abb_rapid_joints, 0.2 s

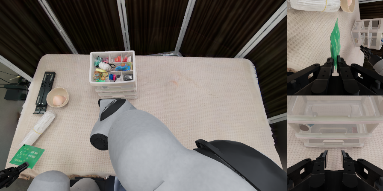R joints 65 20 -20 -132 -94 161 87, 423 133 93, 64 5 -77, 7 -100 0, 28. L joints 84 5 12 -152 -39 103 29, 115 494 131, 65 -54 -52, 40 -34 85, 7. Camera 176 -26 847, 37 3 -93, 4 -100 -1
T_ROB_R: MoveAbsJ [64.7,19.8,-20.4,-132.1,-94.4,160.7,87.1], vmax, fine, tool0;
T_ROB_R: g_MoveTo 27.7;
T_ROB_L: MoveAbsJ [84.3,4.7,11.5,-152.0,-38.6,103.5,29.1], vmax, fine, tool0;
T_ROB_L: g_MoveTo 6.8;

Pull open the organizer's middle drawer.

T_ROB_R: MoveAbsJ [63.7,21.1,-20.5,-130.3,-93.6,161.6,85.5], vmax, fine, tool0;
T_ROB_R: g_MoveTo 27.9;
T_ROB_L: MoveAbsJ [80.4,7.4,6.7,-146.2,-41.2,100.3,25.7], vmax, fine, tool0;
T_ROB_L: g_MoveTo 0.3;
